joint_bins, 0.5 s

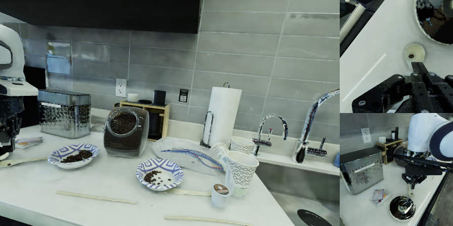R joints 39 2 5 -141 -1 143 71, 339 331 62, -2 0 -100, 45 89 -1, 6. Camera 267 -280 301, 84 51 -18, 54 -84 11

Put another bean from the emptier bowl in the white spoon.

128 136 128 127 126 137 129 0
